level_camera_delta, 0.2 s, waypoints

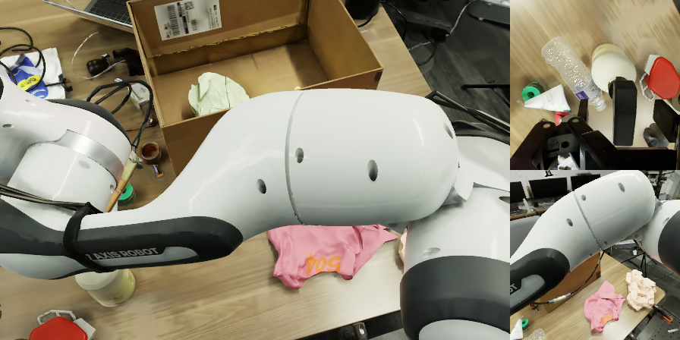R -278 698 284, -1 100 2, -37 1 -93, 62. Camera 997, 0 87 49, 100 0 0

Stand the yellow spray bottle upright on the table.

R477498490499502500501
